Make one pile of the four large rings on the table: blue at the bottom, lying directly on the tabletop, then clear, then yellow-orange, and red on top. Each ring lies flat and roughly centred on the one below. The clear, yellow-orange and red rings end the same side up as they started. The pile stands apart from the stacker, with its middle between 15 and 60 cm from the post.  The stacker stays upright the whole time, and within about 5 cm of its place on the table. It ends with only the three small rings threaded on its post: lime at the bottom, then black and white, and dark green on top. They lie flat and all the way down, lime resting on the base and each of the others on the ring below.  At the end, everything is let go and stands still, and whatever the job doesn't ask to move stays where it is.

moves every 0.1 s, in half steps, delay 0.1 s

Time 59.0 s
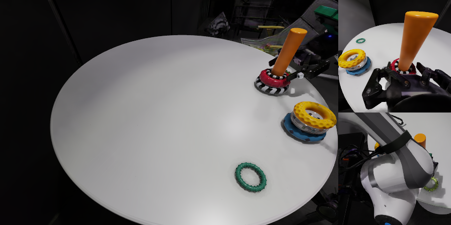C546 R585576364415550485483500598085e626454295

R500502500498500502460
R500502502498500502470
R500502502498500500481
R500504502500500500484
R500504502500500500484
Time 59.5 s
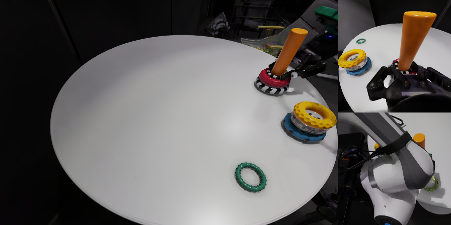C546 R585576364415550485482500598061e627453294

R500504502500500500484
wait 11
R505490495
R508478489
R509446487
R509416485
R509386483
R506362481
R503350476
R500348469
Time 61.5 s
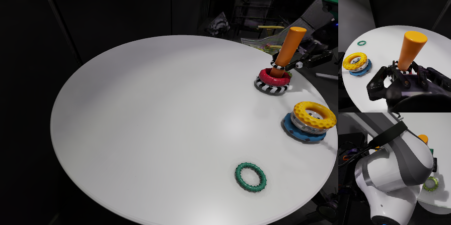C546 R586564367415550486482498598061e629449290

R498352465494500501490
R499358463494500501490
R498362465494500501490
R500364465494500499490
R497378485494500499490
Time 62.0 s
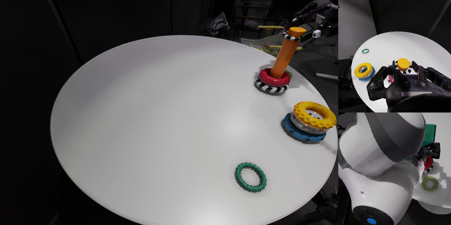C546 R585543368415550486483497598061e633440281

R495392505494500501490
R489426559492500500490
R484458607492500499490
R481512643492500499490
R477556665492502499490
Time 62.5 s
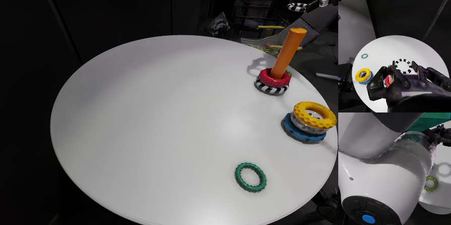C546 R583530380414551489485497599061e633443282

R480606647492502500490
R485634623492502500490
R488646593491504502490
R491642578495504503490
R493634568
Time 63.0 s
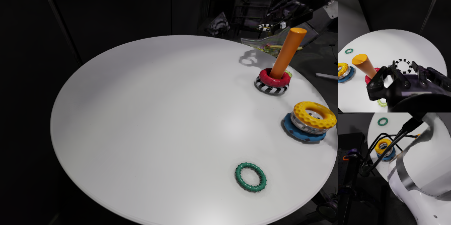C546 R581558400415551489488501599061e628464303

R494626566502504502490
R496608552
R497594538504504503490
R499564524506502503490
R501542515506502501490
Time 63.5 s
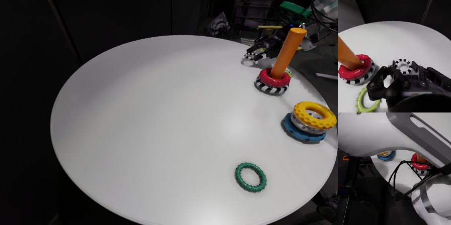C546 R581585405414550490490503599061e628482312

R504516509506502501490
R506502503
R506502501
R506502501
R506502501
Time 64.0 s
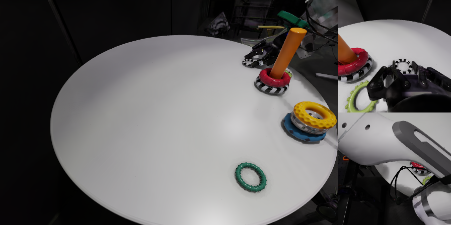C546 R581588405413549490489501599061e629486314

R506502501
R506502501500504498527
R506502501501504496527
R506502501501502496527
R502494498500500498517
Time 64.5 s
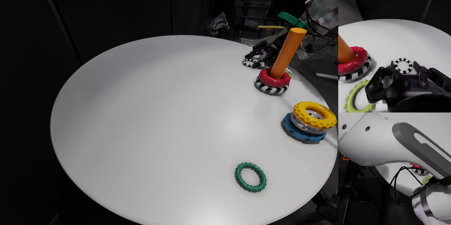C546 R581590405414550492491500600080e629486314

R502490498500500498508
R500488498
R499488496
R499488496
R499488496
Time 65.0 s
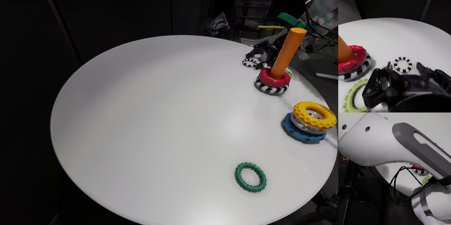C546 R582590405414551492491500600088e629486314

R497488495
R496488497
R496490499
R496494499
hold
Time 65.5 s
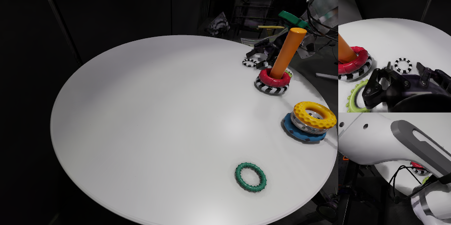C546 R582588405414551492491500600088e629484313

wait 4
R507490495
R514478490
R536454480499500504500
R558432474499500506500
R585424447499500516500
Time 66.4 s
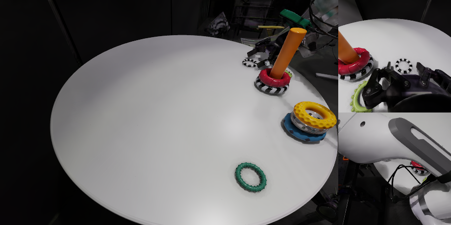C546 R584585404414550492491501600088e631481312

R604424424499500526500
R600444393500502535500
R587466372499502538500
R554492364502502535500
R525508366502502533500
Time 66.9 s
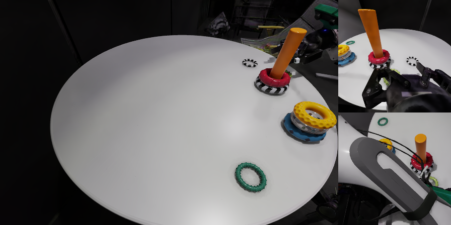C546 R601577386407535491491503600088e639472310

R502514384503504525500
R490516404505504519500
R492506433506504513500
R496498455506506509500
R502488480507506507500
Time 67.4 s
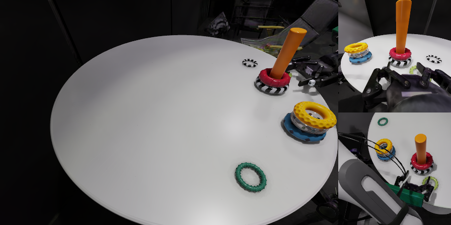C546 R601583366404526489490503599088e641469308

R504484499507506505500
R504484509507506505500
R505488515506506503500
R505490515506506503500
R505492515506506503500
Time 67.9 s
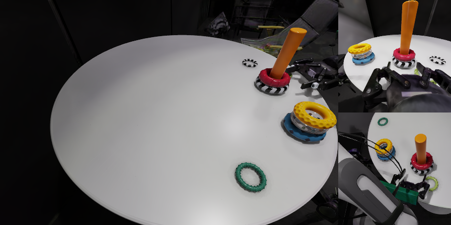C546 R601582365404525490490503599088e641467307

R506496511506504503500
R507498507
R505498505
hold
hold
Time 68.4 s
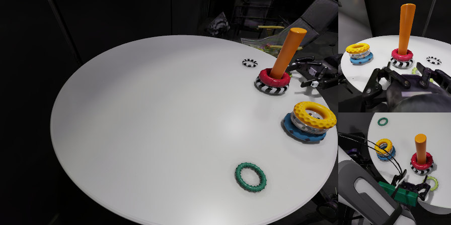C546 R602581366403525493492500600088e642467307

hold
hold
R486500499
R474500499
R455500500500502500500
R443502497
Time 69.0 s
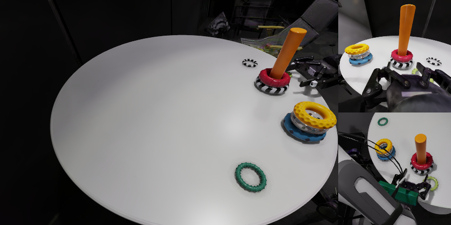C546 R599581366403523493493500600088e641467307

R446506496
R452510495499500494500
R462510497500500492500
R472510499500502492500
R478510500500502492500
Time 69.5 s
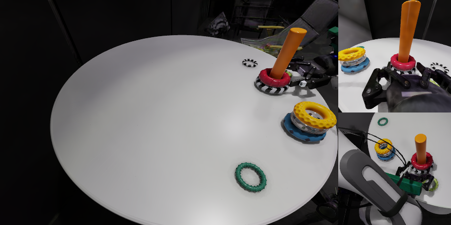C546 R590580366403521492492500600088e639466307

R480510500500502492500
R486510499500502492500
R492510500499502494500
R494510501499502494480
R496510501499502494480
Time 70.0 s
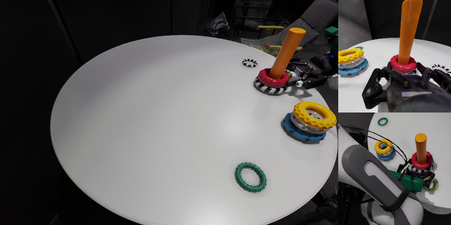C546 R588580365403521493493500600088e638466306

R496510501500502492481
R496510501500500492490
R496510501499500494490
R498510500499500494490
R500510500
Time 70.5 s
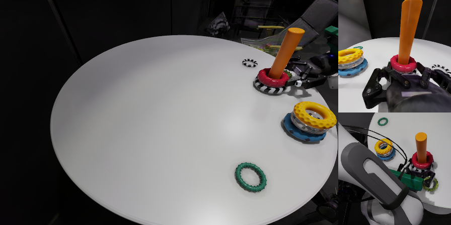C546 R588580366403523493493499600087e637465306

R500510498
R502510498
R502510498
R502510498
R502510498
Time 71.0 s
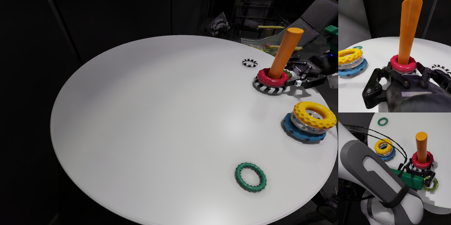C546 R588580366403524493493499600087e637464305

R502510498
R502510498
R502510498
R502510498
R502510498
R502510498
R502510498
R500510498
R502510498
R500510498
R503496493
R507484485
R509452483
R509420483
R509390485
R506366489
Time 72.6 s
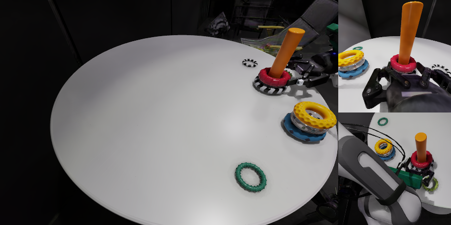C546 R588576365403525494494500600087e637460302

R506356489
R507354487
R507358485
R507362485
R507364485
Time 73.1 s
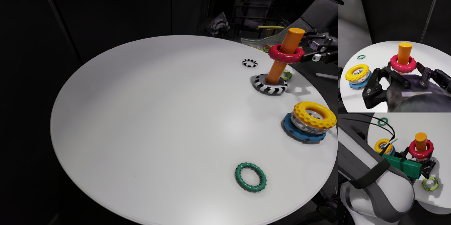C546 R588555366403526495495500600087e639448291

R505366485
R505370483
R504376480
R505392450499494504490
R505408422499494504490
